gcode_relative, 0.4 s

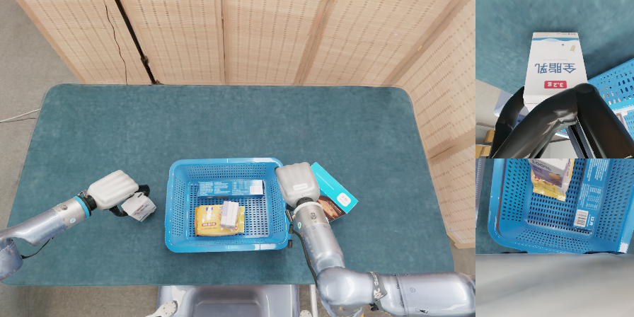R 407 -145 192, -8 24 -97, 97 25 -1, 67, tips -23 86 127, -34 140 136, -34 78 85, -46 79 69, -62 78 62. L 384 269 103, -33 -37 -87, 75 -66 -1, 61, tips 23 88 124, 39 138 134, 37 79 83, 48 81 66, 63 82 57. Camera 230 -16 856, 38 -1 -93, 3 -100 2

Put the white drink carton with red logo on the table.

T1 G91 G1 X-12.4 Y40.5 Z-2.5 A1.2 B0.4 C16.7 S75.4
T2 G91 G1 X0.5 Y0.8 Z-9.4 A-0.1 B-0.1 C-0.3 S76.0
T2 M100 (thumb) 0.6 -1.7 1.6
T2 M100 (index) -0.3 4.2 0.0
